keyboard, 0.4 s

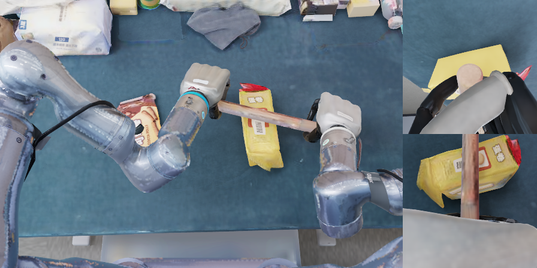R 227 744 336, -49 86 11, 24 1 97, 21, tips -22 100 108, -46 123 132, -43 84 83, -61 79 77, -73 80 61. L 44 745 383, 48 87 -14, 24 2 97, 20, tips 13 98 113, 34 121 139, 29 76 82, 46 81 73, 59 83 56. Camera 849, 0 92 40, 100 0 0

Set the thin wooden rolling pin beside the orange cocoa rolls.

R> d1 r1 s13 k5 q9 j1 x21 L> a3 r1 s44 k5 q9 j1 x20
